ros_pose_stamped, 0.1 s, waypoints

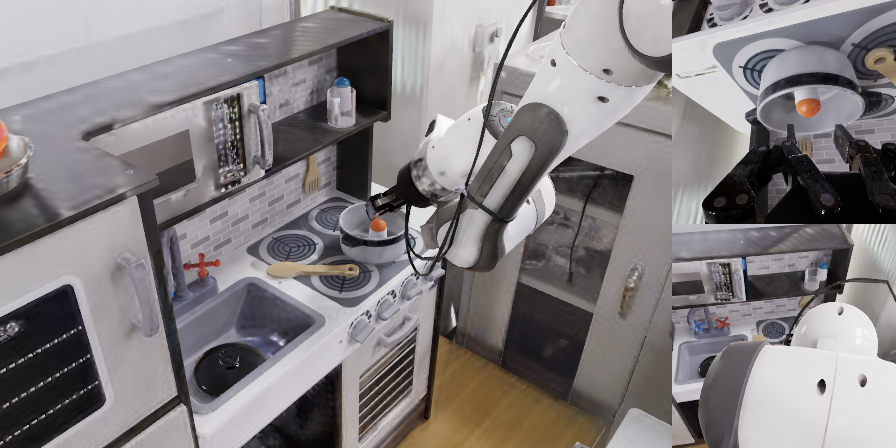R 635 -218 165, 67 -18 -72, 26 97 1, 44. Camera 82 531 737, 56 -63 -54, -75 -66 -1
pose: {position: {x: 0.6346, y: -0.2184, z: 0.1654}, orientation: {x: 0.122, y: 0.919, z: -0.046, w: 0.373}}
gripper: {position: 0.0444}

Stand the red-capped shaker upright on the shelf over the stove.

pose: {position: {x: 0.6433, y: -0.2223, z: 0.1440}, orientation: {x: 0.128, y: 0.918, z: -0.052, w: 0.371}}
gripper: {position: 0.0451}
